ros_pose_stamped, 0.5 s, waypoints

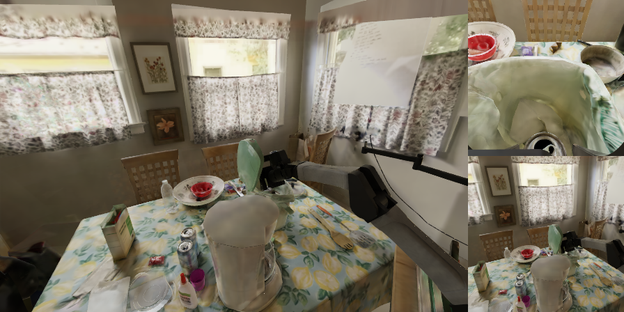R 646 -212 179, 75 -36 -55, -43 -90 0, 65. Camera 235 469 662, 63 -69 -36, -75 -65 -7
pose: {position: {x: 0.6457, y: -0.2124, z: 0.1789}, orientation: {x: 0.859, y: -0.192, z: 0.463, w: 0.105}}
gripper: {position: 0.0653}

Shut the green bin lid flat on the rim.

pose: {position: {x: 0.6184, y: -0.1974, z: 0.2563}, orientation: {x: 0.850, y: -0.184, z: 0.483, w: 0.102}}
gripper: {position: 0.0738}
